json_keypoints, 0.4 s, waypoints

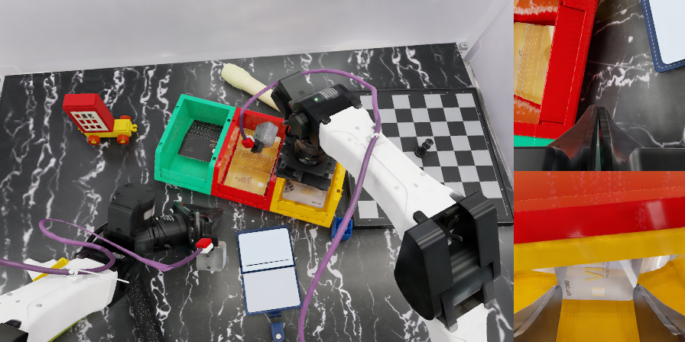R 429 -153 51, 10 -3 -99, 92 -38 10, 53. L 362 55 45, 27 -86 -44, -77 9 -63, 0. Camera 133 -8 753, 40 -2 -91, -7 -100 -1
{"right": {"points": [417.2, -149.9, 170.5, 395.4, -139.5, 47.4, 462.4, -167.1, 54.8]}, "left": {"points": [330.1, 157.8, 98.2, 354.6, 55.9, 38.9, 370.0, 54.2, 51.5]}}

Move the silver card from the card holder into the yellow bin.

{"right": {"points": [415.1, -151.0, 156.6, 394.8, -140.2, 34.8, 452.8, -162.4, 39.1]}, "left": {"points": [336.3, 155.3, 95.5, 360.9, 53.2, 36.5, 376.5, 51.8, 48.9]}}
